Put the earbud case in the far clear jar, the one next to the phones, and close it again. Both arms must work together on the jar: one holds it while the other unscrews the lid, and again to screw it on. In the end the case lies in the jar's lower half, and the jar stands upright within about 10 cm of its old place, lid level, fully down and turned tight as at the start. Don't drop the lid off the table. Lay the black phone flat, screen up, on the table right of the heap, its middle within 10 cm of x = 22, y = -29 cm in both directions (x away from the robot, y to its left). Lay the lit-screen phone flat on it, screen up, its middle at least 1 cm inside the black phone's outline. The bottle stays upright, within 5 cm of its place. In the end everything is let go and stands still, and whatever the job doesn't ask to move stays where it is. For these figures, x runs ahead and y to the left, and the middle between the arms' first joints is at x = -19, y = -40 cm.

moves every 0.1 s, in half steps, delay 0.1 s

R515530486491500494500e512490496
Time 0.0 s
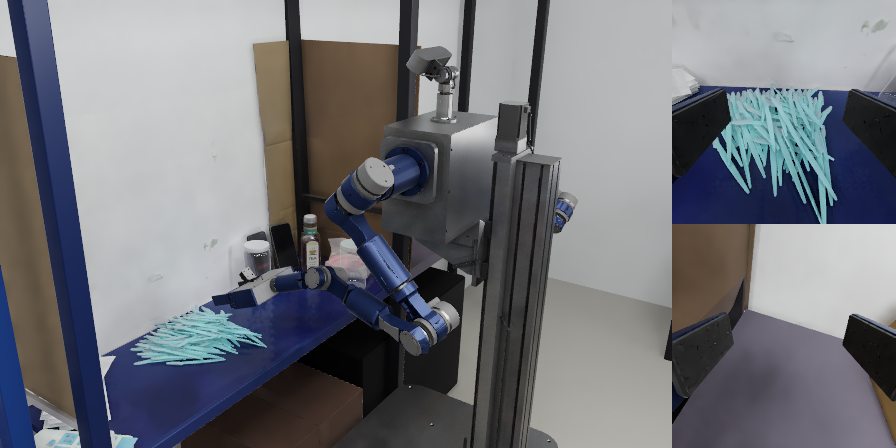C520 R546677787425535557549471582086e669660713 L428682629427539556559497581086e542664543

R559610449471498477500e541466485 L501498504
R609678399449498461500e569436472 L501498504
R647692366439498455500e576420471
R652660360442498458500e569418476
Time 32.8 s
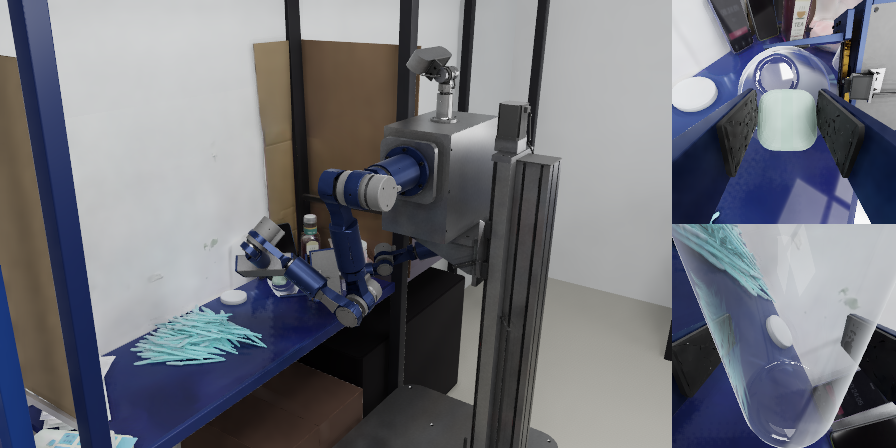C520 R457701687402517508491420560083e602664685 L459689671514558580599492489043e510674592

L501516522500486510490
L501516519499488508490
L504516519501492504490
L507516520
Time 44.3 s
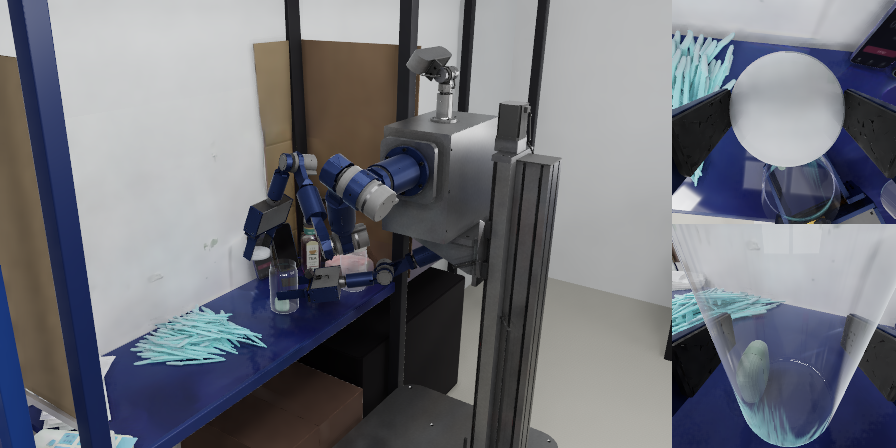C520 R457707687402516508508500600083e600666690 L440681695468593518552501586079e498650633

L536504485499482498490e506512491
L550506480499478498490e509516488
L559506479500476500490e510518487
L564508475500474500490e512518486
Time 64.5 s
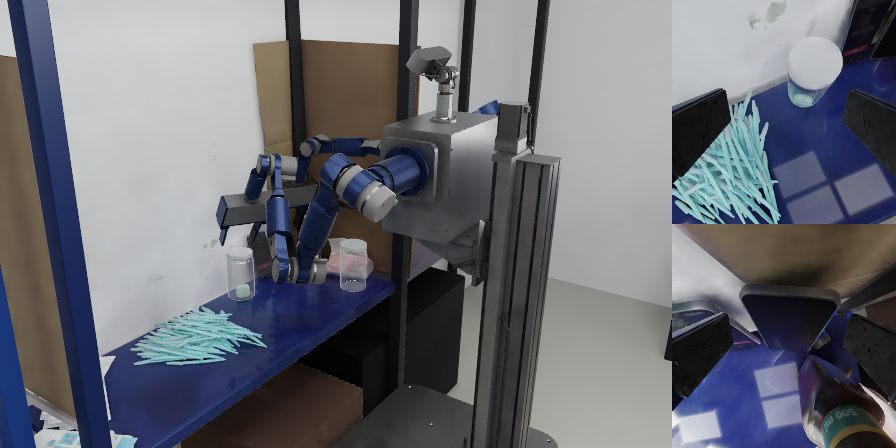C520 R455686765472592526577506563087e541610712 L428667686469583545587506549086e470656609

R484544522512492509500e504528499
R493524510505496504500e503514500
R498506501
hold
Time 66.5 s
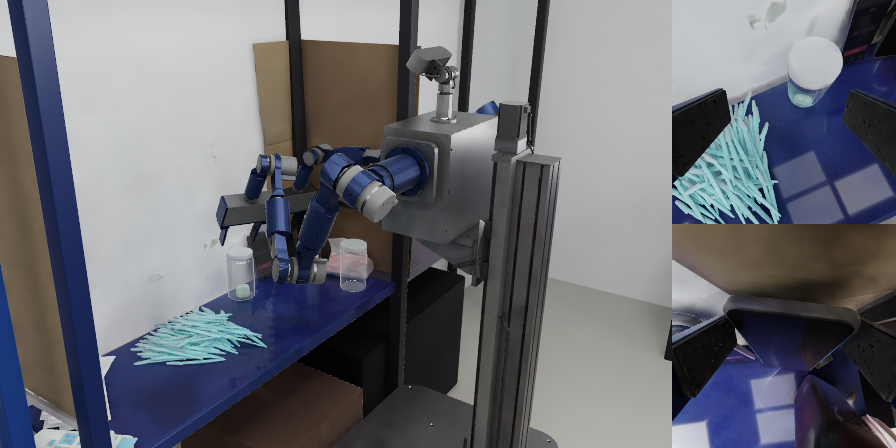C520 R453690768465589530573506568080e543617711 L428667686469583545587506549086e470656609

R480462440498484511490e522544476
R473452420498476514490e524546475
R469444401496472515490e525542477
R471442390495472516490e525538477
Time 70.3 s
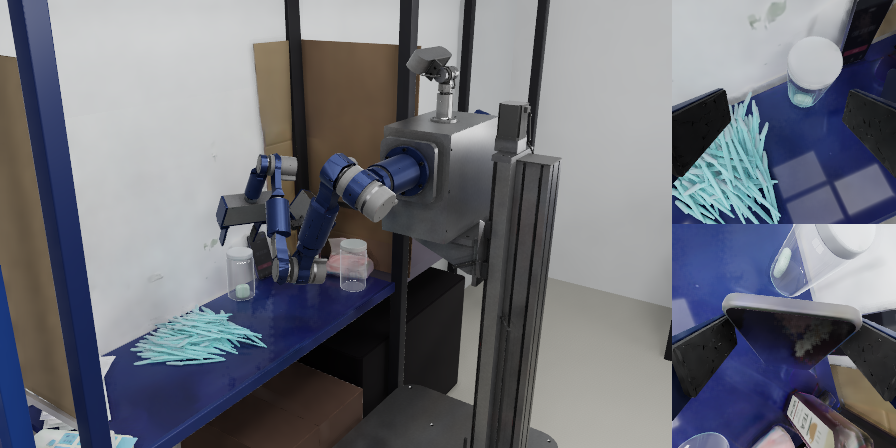C520 R461687711443582508444454569080e570654705 L428667686469583545587506549086e470656609

R532544459556436488490e527522513
R535546459556434486490e525520514
R536546458556434486490e525520514
R539546459555434487490e528520514
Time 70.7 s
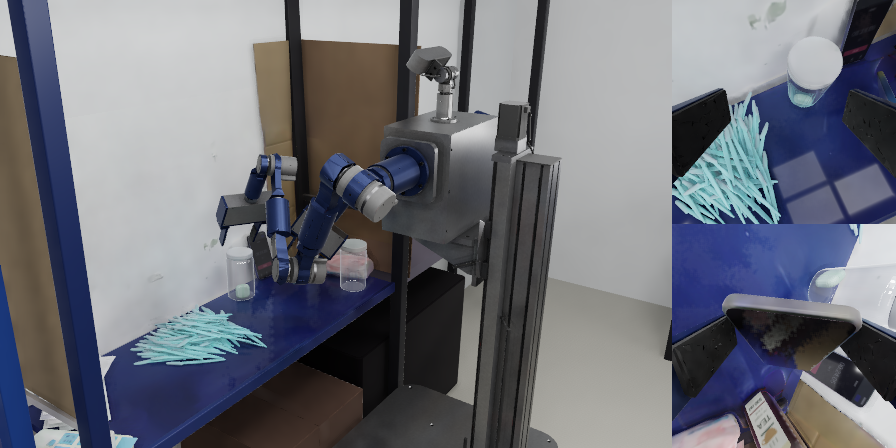C520 R468696702444582516419443511080e575659707 L428667686469583545587506549086e470656609

R540546463552436486490e528520514
R543546463552440486490e528518514
R542544466549442489490e527518513
R542542469546444488490e525516514
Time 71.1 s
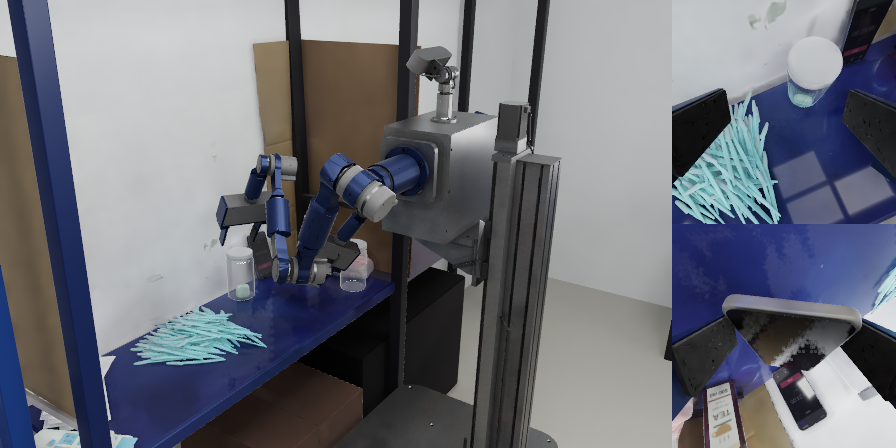C520 R477705693443580521423458451081e581663710 L428667686469583545587506549086e470656609

R541540472542450489490e521512512
R538536474539454489490e520512510
R535530477534460489490e516508508
R530524480527466493490e514508509
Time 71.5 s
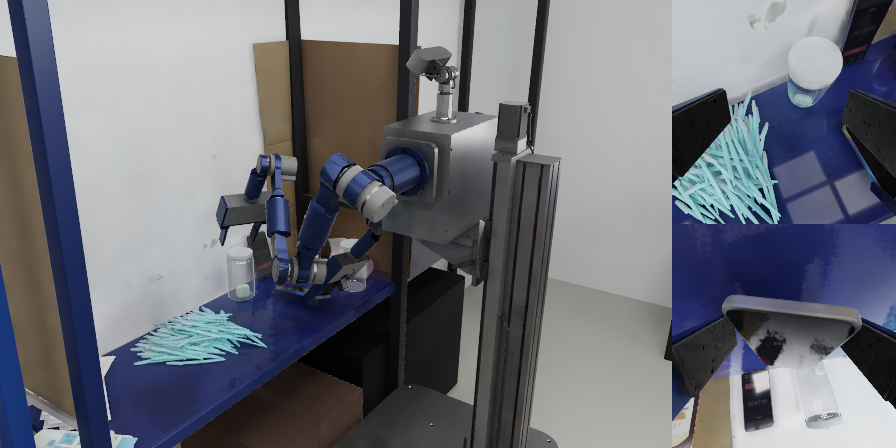C520 R485714687441577524446485417081e585666713 L428667686469583545587506549086e470656609

R525520487522472493490e513508508
R518516491516480495490e509504506
R511510494509490498490e505502504
R504504499e501500502
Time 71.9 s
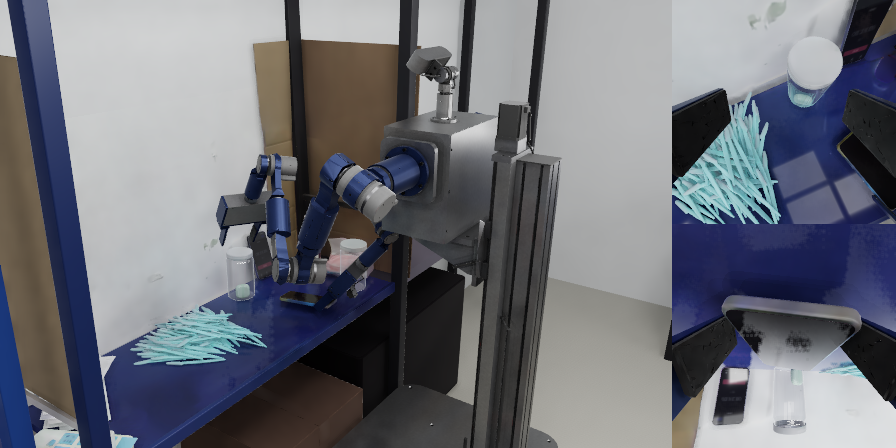C520 R490717684440576524462499408081e588667714 L428667686469583545587506549086e470656609

hold
hold
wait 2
R500504500
R498506501
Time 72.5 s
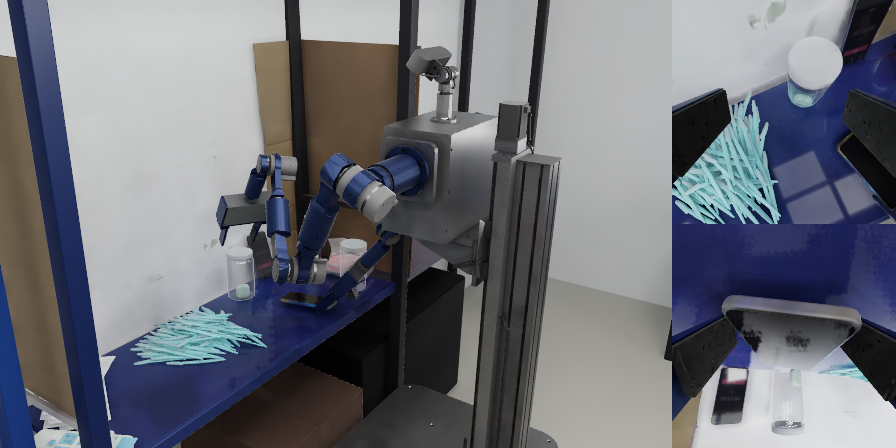C520 R490718684440576524462500407081e588667714 L428667686469583545587506549086e470656609

R498508501
R500508500
R500508500
R500508500
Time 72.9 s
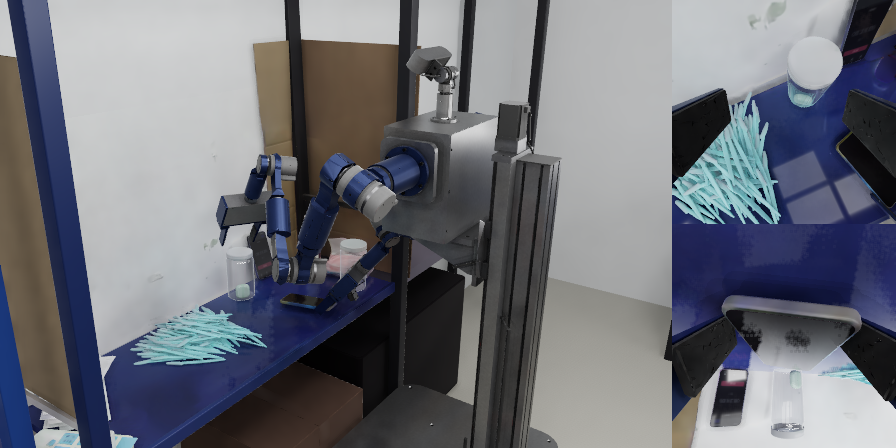C520 R490719684440576524462500407081e588667714 L428667686469583545587506549086e470656609

R500508500
R500508500
R500508500
R500508500
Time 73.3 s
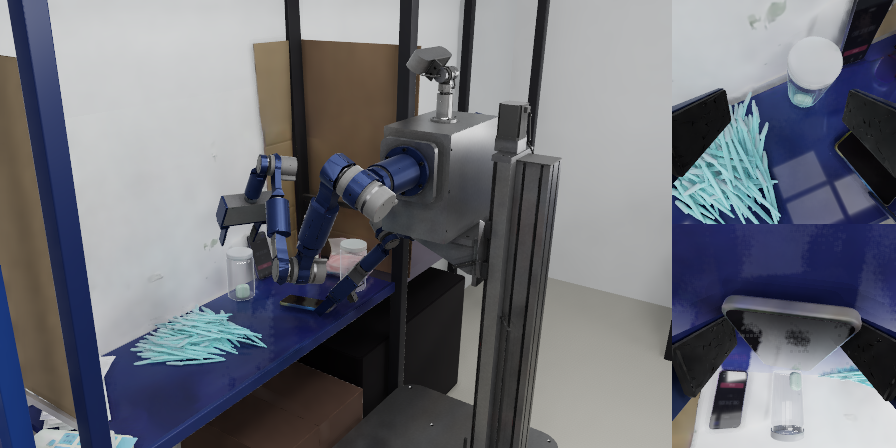C520 R490720684439576525463500407081e588667714 L428667686469583545587506549086e470656609

R500500500
R500500500
hold
hold
R500500500500500500514
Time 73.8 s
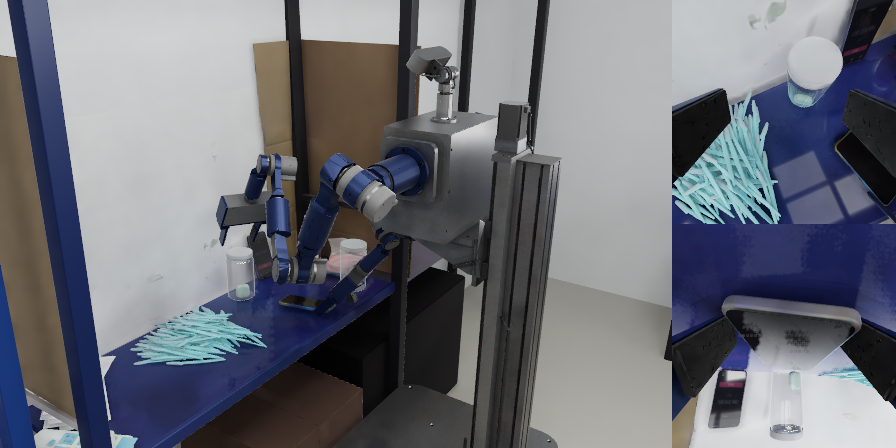C520 R489720684439575525463500407081e588667714 L428667686469583545587506549086e470656609

R500500500500500500506
hold
hold
hold
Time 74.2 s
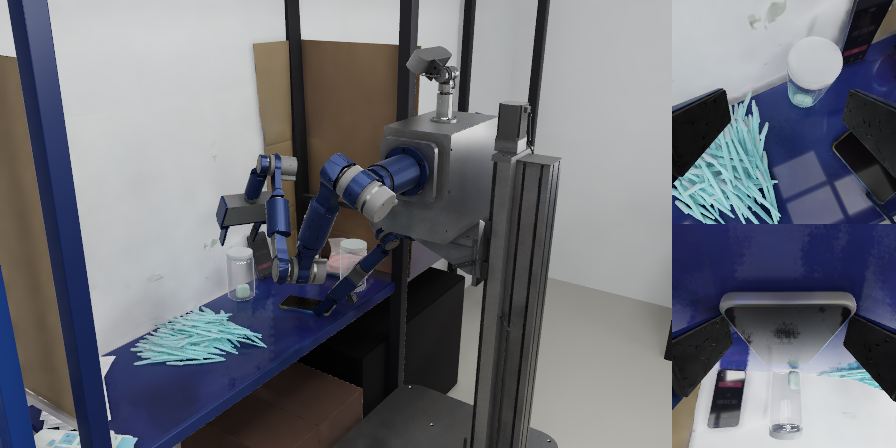C520 R489720684439575524463500407088e588667714 L428667686469583545587506549086e470656609

hold
R501486502
R501472504
R503460520
R503450535
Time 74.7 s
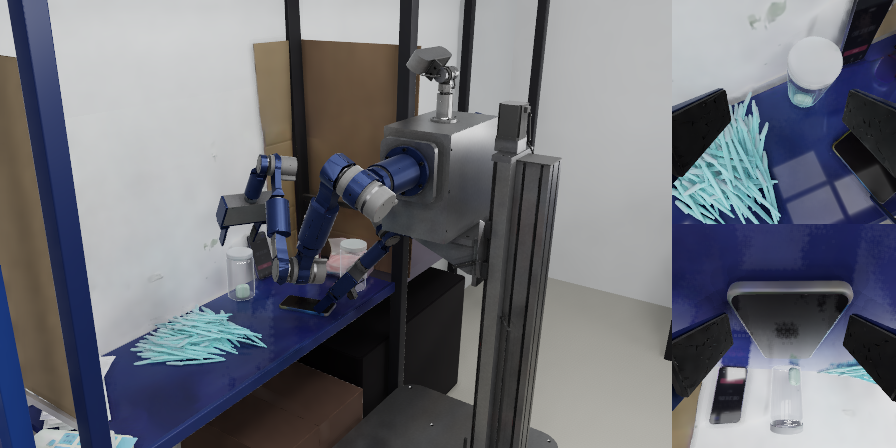C520 R490717685439576524463500407087e588667715 L428667686469583545587506549086e470656609

R506444555
R508442571
R506468545
R503496510
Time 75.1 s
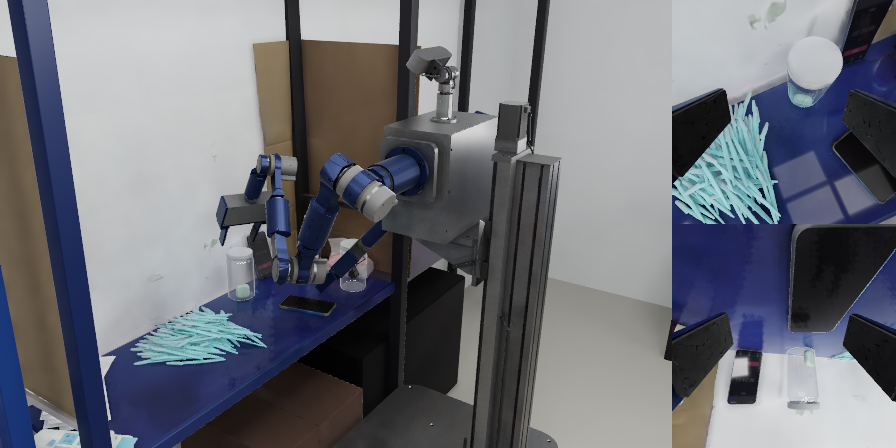C520 R491706696439575524463500407087e588668723 L428667686469583545587506549086e470656609

hold
hold
hold
R533510481489498488500e514506489
R598526440472494469500e541518467
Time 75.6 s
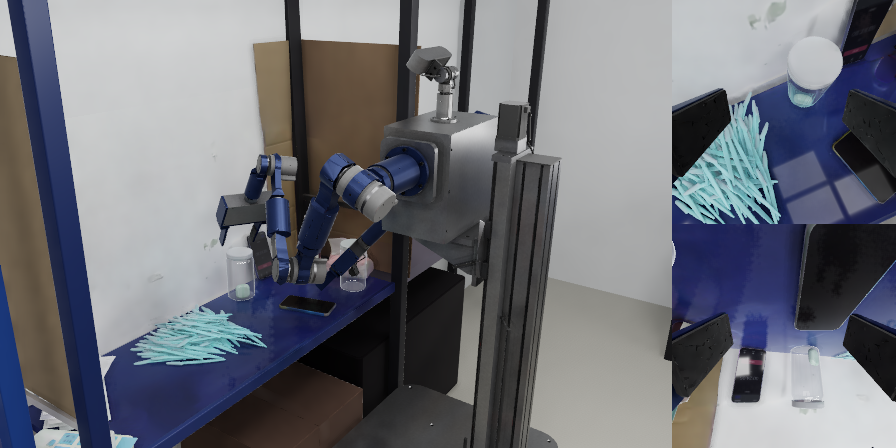C520 R492706696440577523463499407087e589668724 L428667686469583545587506549086e470656609

R613526431469492465500e547518463
R558512464484496482500e525508479
R511502494
hold
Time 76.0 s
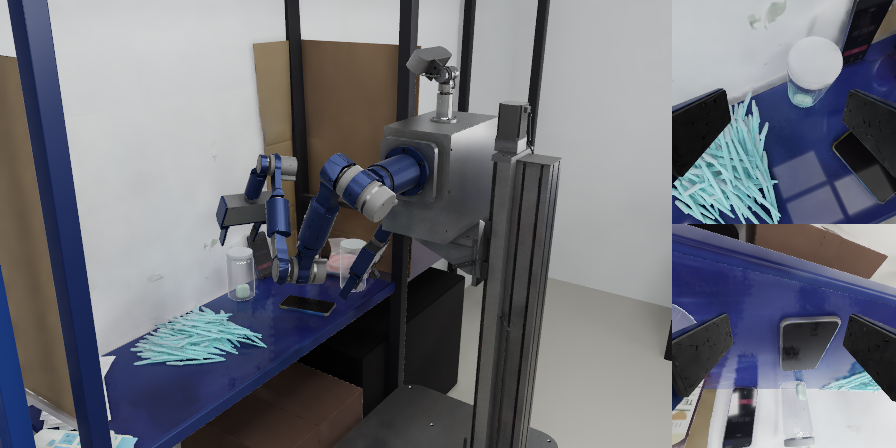C520 R508709686454588508466491407087e595671719 L428667686469583545587506549086e471657609

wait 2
L501506512501498502500e505502504
L505526544502494503500e519504516
L517546580500490507500e534506529
L531556609502490513500e547506540
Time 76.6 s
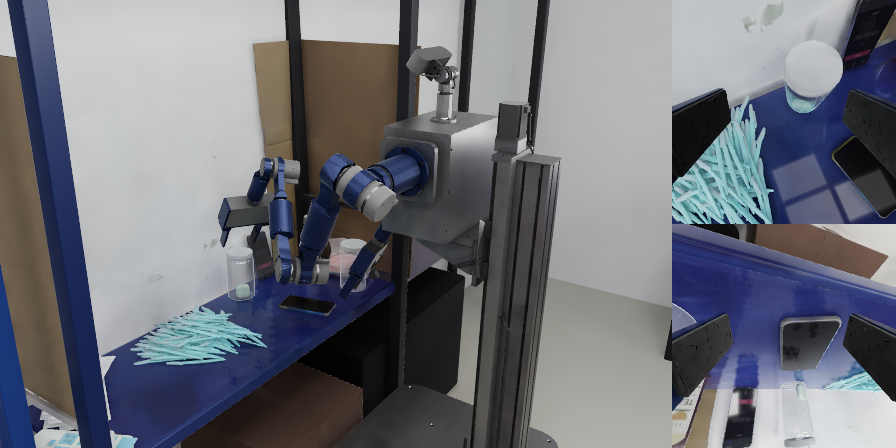C520 R508709687454588508466491407087e595671719 L428671692465582545585508552086e473657611

L546554625505496521500e555504541
L562542631507502527500e558502542
L569528620509508526500e553498538
L567512600509512523500e544498529
